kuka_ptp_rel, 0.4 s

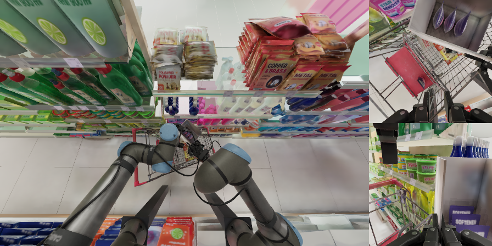R joints -53 -160 -121 91 101 -5, 530 -15 205, 67 72 -16, 73 -68 4, 3. L joints -100 -108 -109 -55 91 12, 508 79 293, -1 0 -100, -38 -93 1, 24. Camera 403 9 1011, 34 1 -94, 0 -100 0

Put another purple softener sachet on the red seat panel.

R: GRIP(0.0)
L: PTP_REL {A1 -4.37, A2 -4.67, A3 14.79, A4 -10.07, A5 -0.21, A6 7.42}
L: GRIP(24.1)
